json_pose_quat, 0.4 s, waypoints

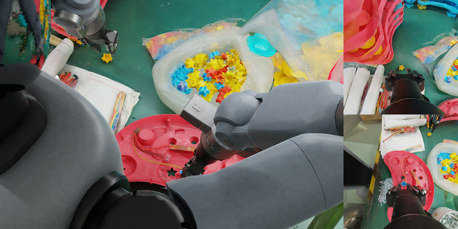R 324 -59 42, -4 34 -94, 100 5 -2, 24. L 490 286 45, 32 10 -94, 31 -95 0, 33. Camera -171 -357 1126, 46 31 -83, 56 -83 0
{"right": {"position": [0.324, -0.059, 0.042], "rotation": [0.131, -0.679, -0.714, -0.110], "gripper": 0.024}, "left": {"position": [0.490, 0.286, 0.045], "rotation": [0.026, -0.973, -0.154, -0.168], "gripper": 0.033}}

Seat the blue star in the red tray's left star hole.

{"right": {"position": [0.315, -0.058, 0.046], "rotation": [0.112, -0.722, -0.670, -0.128], "gripper": 0.019}, "left": {"gripper": 0.034}}
